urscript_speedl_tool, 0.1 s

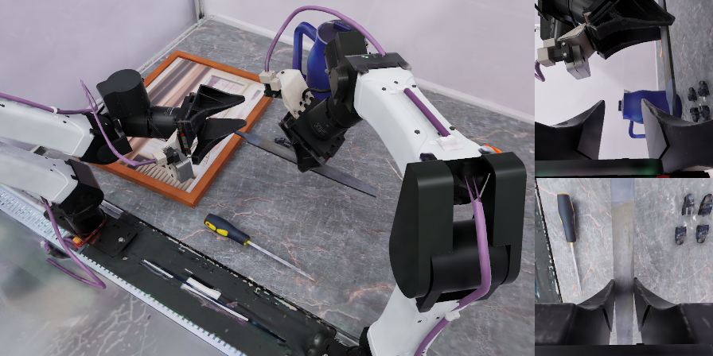R 66 558 485, -49 83 28, 53 3 85, 24. L -52 501 542, 99 -5 -14, 4 100 -5, 48. Camera 716, 0 78 62, 100 0 0

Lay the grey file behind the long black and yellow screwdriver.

speedl(in_tool([-0.083, -0.084, 0.067, 0.00, 0.00, 0.00]), a=5) # right
rq_move(255) # right
speedl(in_tool([-0.009, -0.003, -0.033, -0.08, -0.19, -0.34]), a=5) # left
rq_move(108) # left
